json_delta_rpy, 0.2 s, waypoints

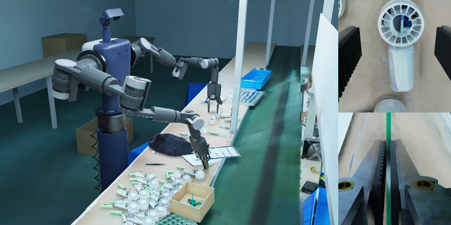R 594 -99 18, 18 34 -92, 89 -46 1, 3. L 485 510 94, 0 1 -100, -100 -4 0, 52. Camera 948 -1613 872, -32 88 -34, 94 34 0

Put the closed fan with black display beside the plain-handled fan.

{"right": {"position": {"x": 0.3, "y": -0.6, "z": 4.0}, "rotation": {"roll": -0.1, "pitch": -0.1, "yaw": -0.2}, "grip": 0.04}, "left": {"position": {"x": -6.2, "y": 31.9, "z": -32.5}, "rotation": {"roll": 2.6, "pitch": 0.5, "yaw": 1.1}, "grip": 0.72}}
